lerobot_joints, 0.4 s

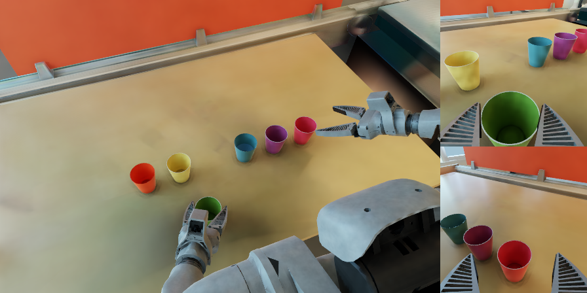R joints -120 -49 48 -126 45 -34 38, 453 -344 151, 71 47 -53, 55 -84 0, 118. L joints 135 19 -5 -159 -4 34 -16, 322 114 76, 74 -41 -53, -48 -88 0, 88. Camera -57 209 903, 56 -20 -80, -34 -94 0
{"right_j1.pos": -119.8, "right_j2.pos": -48.8, "right_j3.pos": 47.8, "right_j4.pos": -125.5, "right_j5.pos": 44.8, "right_j6.pos": -33.9, "right_j7.pos": 37.6, "right_grip.pos": 99, "left_j1.pos": 134.8, "left_j2.pos": 18.8, "left_j3.pos": -5.0, "left_j4.pos": -158.5, "left_j5.pos": -3.6, "left_j6.pos": 33.5, "left_j7.pos": -16.3, "left_grip.pos": 74}

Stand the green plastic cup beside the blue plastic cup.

{"right_j1.pos": -119.8, "right_j2.pos": -48.8, "right_j3.pos": 47.8, "right_j4.pos": -125.5, "right_j5.pos": 44.8, "right_j6.pos": -33.9, "right_j7.pos": 37.6, "right_grip.pos": 100, "left_j1.pos": 134.2, "left_j2.pos": 18.5, "left_j3.pos": -6.0, "left_j4.pos": -161.3, "left_j5.pos": -4.7, "left_j6.pos": 36.8, "left_j7.pos": -17.0, "left_grip.pos": 39}
